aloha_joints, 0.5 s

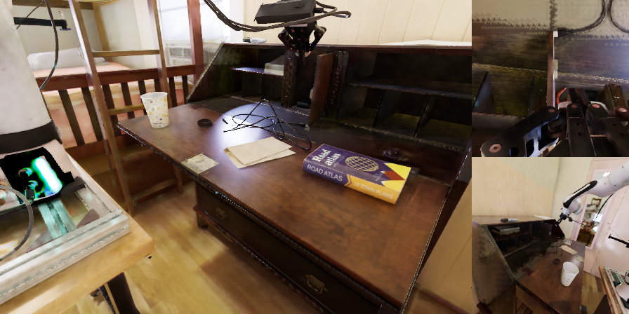R joints -7 14 -21 -113 35 147 -56, 630 -298 210, 46 1 -89, -6 100 -2, 0. Camera -31 -639 268, 65 60 -46, 68 -74 -1
[-0.126, 0.246, -0.375, -1.966, 0.610, 2.560, -0.982, 0.00]

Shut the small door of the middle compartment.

[-0.254, 0.438, -0.368, -1.654, 0.624, 2.315, -1.107, 0.00]
